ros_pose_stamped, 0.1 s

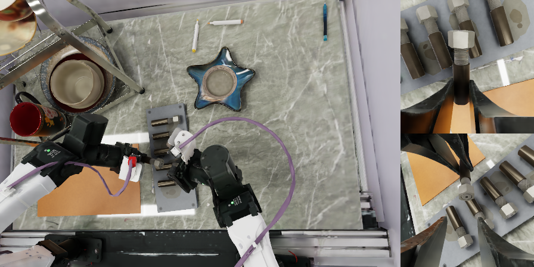R 273 -38 114, 20 91 -37, 84 -36 -41, 43. L 290 69 68, -12 -69 -72, -98 19 -2, 21. Camera 304 -194 707, 10 15 -98, 3 -99 -14
right_pose: {position: {x: 0.2726, y: -0.0377, z: 0.1135}, orientation: {x: -0.747, y: -0.356, z: -0.348, w: 0.441}}
right_gripper: {position: 0.0435}
left_pose: {position: {x: 0.2896, y: 0.0686, z: 0.0676}, orientation: {x: 0.585, y: -0.719, z: 0.246, w: 0.283}}
left_gripper: {position: 0.0205}

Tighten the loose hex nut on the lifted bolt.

right_pose: {position: {x: 0.2770, y: -0.0323, z: 0.1173}, orientation: {x: -0.743, y: -0.354, z: -0.363, w: 0.438}}
right_gripper: {position: 0.0439}
left_pose: {position: {x: 0.2975, y: 0.0519, z: 0.0931}, orientation: {x: 0.559, y: -0.715, z: 0.291, w: 0.302}}
left_gripper: {position: 0.0000}
